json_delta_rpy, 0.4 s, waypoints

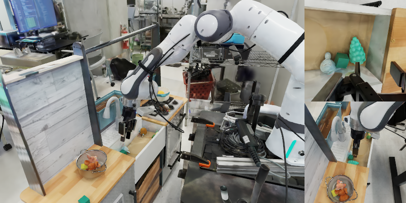R 675 -18 43, 5 35 -93, 6 93 36, 52. Camera 256 766 715, 30 -83 -47, -94 -33 0

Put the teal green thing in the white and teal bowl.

{"arm": {"position": {"x": -3.5, "y": -12.3, "z": -26.5}, "rotation": {"roll": -1.5, "pitch": -2.8, "yaw": 6.2}, "grip": 0.58}}
